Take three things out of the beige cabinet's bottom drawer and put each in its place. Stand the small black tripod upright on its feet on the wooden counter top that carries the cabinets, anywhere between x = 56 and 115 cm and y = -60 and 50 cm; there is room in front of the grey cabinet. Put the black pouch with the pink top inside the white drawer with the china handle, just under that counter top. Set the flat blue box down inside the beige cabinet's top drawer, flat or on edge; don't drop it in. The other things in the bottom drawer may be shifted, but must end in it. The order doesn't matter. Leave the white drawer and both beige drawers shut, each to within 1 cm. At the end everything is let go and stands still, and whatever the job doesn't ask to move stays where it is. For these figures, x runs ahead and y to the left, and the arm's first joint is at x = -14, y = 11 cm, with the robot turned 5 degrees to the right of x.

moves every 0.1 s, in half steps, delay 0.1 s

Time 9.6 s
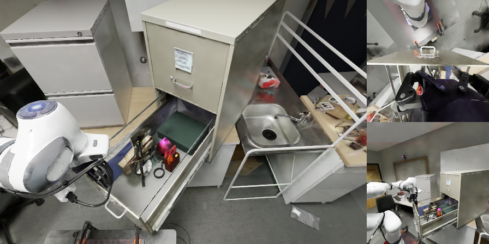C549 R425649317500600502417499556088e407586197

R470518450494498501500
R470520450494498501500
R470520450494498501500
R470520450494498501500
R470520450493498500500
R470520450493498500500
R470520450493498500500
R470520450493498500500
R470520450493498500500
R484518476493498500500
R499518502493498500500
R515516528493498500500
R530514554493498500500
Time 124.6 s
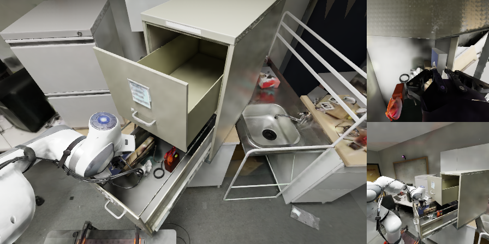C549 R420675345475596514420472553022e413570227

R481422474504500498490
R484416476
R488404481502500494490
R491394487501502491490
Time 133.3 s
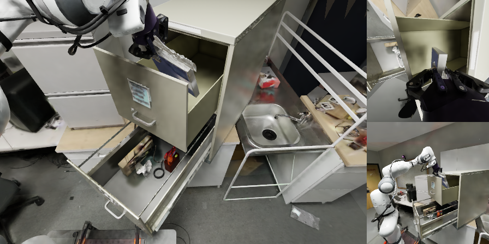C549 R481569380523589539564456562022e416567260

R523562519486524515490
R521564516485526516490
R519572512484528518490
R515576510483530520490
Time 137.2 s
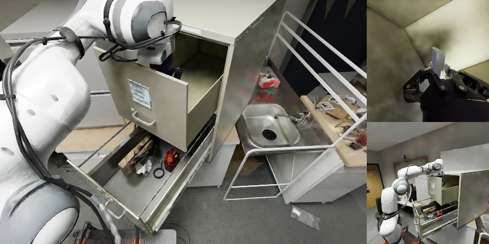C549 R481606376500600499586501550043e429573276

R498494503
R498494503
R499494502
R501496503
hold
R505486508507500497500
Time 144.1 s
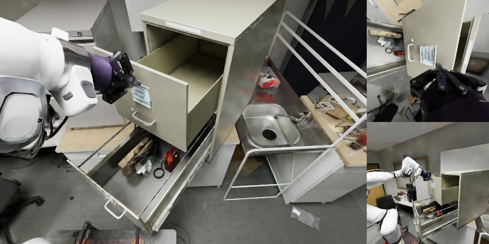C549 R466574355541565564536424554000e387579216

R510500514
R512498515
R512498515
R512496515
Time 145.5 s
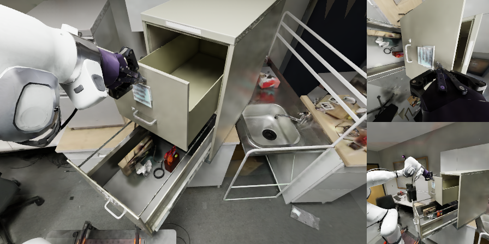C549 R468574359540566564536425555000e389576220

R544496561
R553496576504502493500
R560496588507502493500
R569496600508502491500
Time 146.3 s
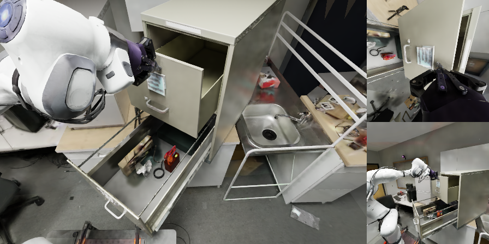C549 R479574375541562566535422551000e397570232

R574498611509502489500
R574498611509502489500
R576496612511502490500
R573498610511502490500
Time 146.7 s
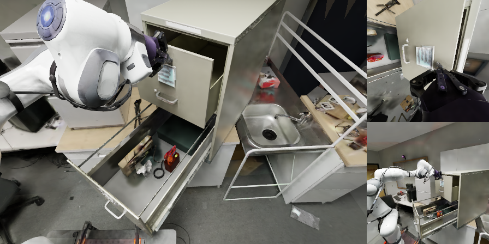C549 R487574387543558569532419549000e404567242

R572496607513504491500
R566496601511504493500
R558496589510504495500
R551496577510504495500
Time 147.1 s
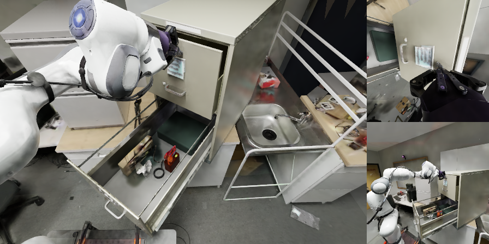C549 R495575399545554571529416546000e411567252

R544496566508502495500
R535496553508502495500
R529496544507502497500
R525496539504504498500
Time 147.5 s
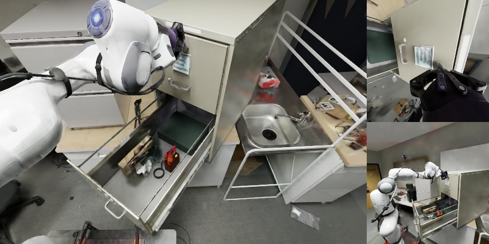C549 R500575406546552572528414544000e416567259

R520496532
R518496531
R518496531
R518496528
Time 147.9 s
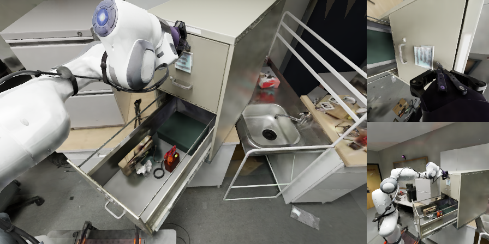C549 R501575408546551572528414543000e418567261

R517496530
R520496532
R521496534
R521496534
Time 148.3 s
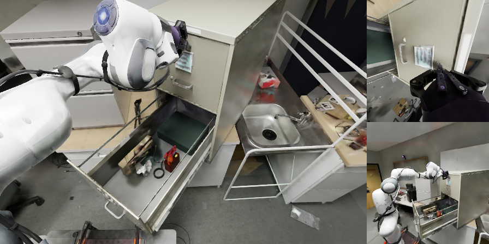C549 R502575409547552572528414544000e419568262

R521496534
R521496534
R521496534
R521496534
R521496534
R521496534
R521496534
R505498508
R489498484
R484498476
R466504453
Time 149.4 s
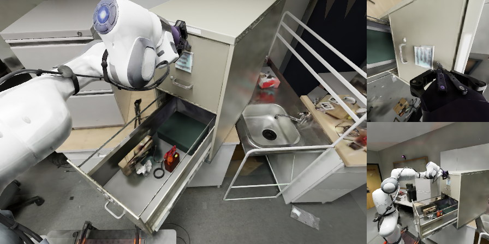C549 R502575409547552572528414544000e418568261

R449510427501502503500
R435516404498502503500
R441514413
R439526409491500504500
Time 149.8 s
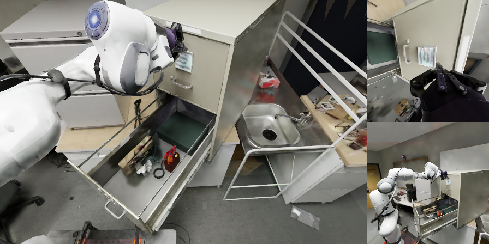C549 R497575404546552572529414543000e414567257

R435540409486500508500
R431552404479500510500
R443544419482500510500
R440542415482502510500
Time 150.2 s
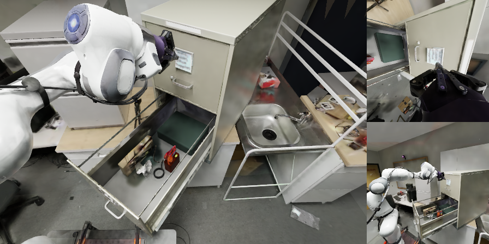C549 R490578395544557569532418548000e408567249

R440546412482502510500
R434552406481500512500
R444544420485500509500
R442544416484500511500
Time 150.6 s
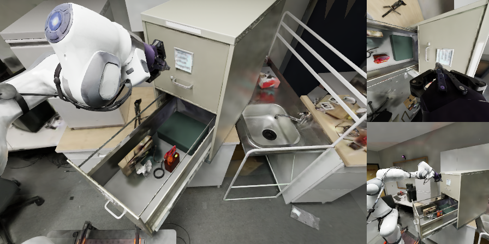C549 R482583387542565564535424554000e403567242

R441546413484502511500
R436550407481500512500
R447542419485500509500
R444542417485500509500
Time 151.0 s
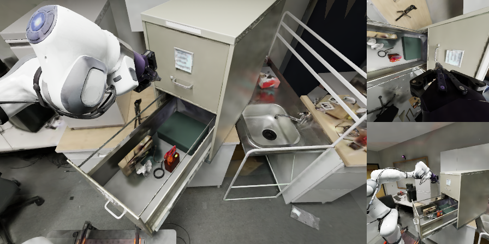C549 R475588378538572559539430560000e398569236

R443546414484502511500
R437552408481502512500
R448544422485502509500
R446544421485502509500
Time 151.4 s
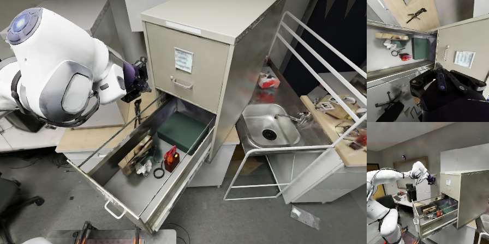C549 R468593369534578553542437565000e395571230

R444548417484502511500
R438552411481502514500
R448542425486502510500
R448542422486502510500
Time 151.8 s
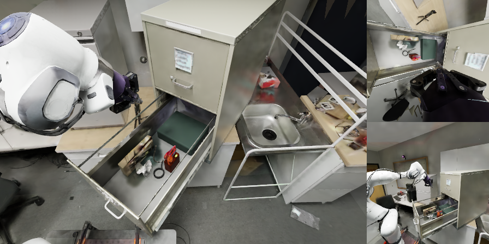C549 R460598361530584546545445570000e392573224

R445546418484504511500
R440552412483504513500
R450544426486504510500
R448544425486504510500
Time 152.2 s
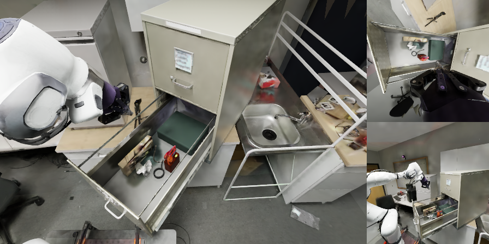C549 R453603352525588540547453575000e389576219

R446548421484506511500
R439554414483506513500
R452544427486506510500
R450544426485506509500
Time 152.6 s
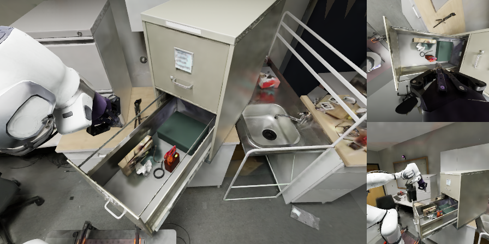C549 R446608343520592533549462579000e387579215

R446548421485508509500
R439552417482508510500
R450546430486508508500
R449546427486508508500
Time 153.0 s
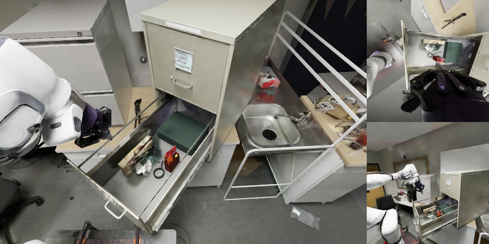C549 R439613335515596525550471582000e386582210

R447548424485508509500
R442554416481508512500
R452546430486508508500
R451546428486508508500
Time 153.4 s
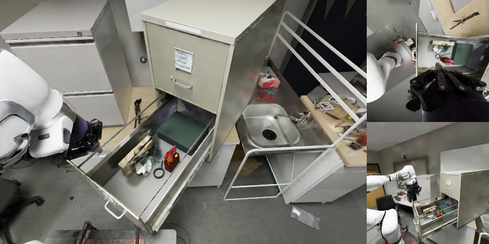C549 R431618326510598518551480584000e384585206

R448548425483508508500
R442554416480508509500
R454546431484510506500
R455554433484510506500
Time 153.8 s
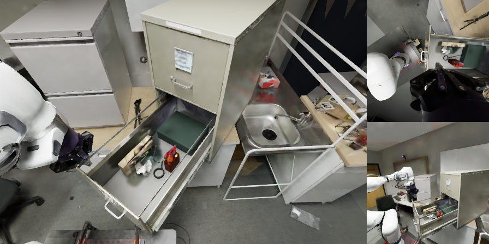C549 R424622318505599510551489585000e383588202

R455564433482510510500
R465558443484508506500
R474574455488508504500
R482584465493508500500
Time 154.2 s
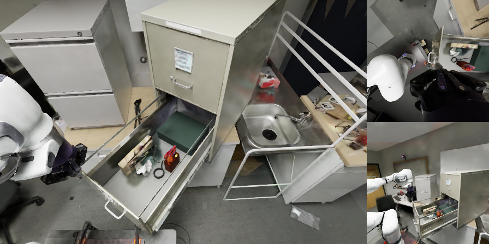C549 R418628311500600503552498586000e383591200

R486580470496510500500
R496580481499510497500
R503572492502510497500
R507568497502510497500
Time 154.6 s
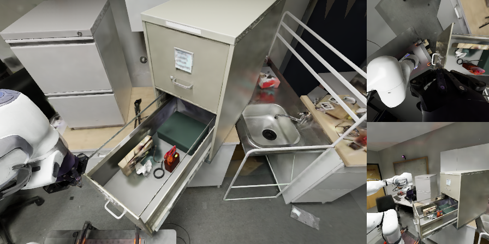C549 R416638308498600499552502586000e382593197

R506562499502508497500
R506554499500508496500
R506546499502508494500
R506540499503508495500
